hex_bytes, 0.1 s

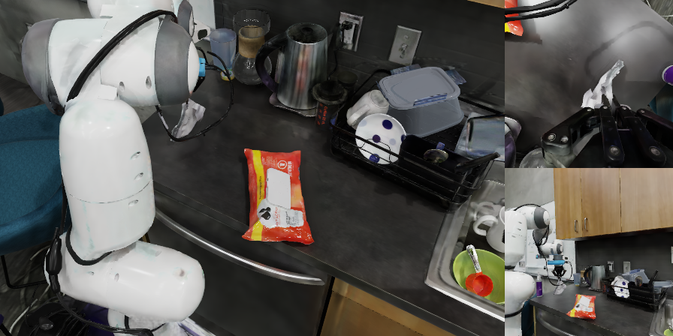R -186 742 938, 0 100 0, -100 0 3, 9. Camera 1014, 0 74 68, 100 0 0

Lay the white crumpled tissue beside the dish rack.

84B7647C97FA801834FEA
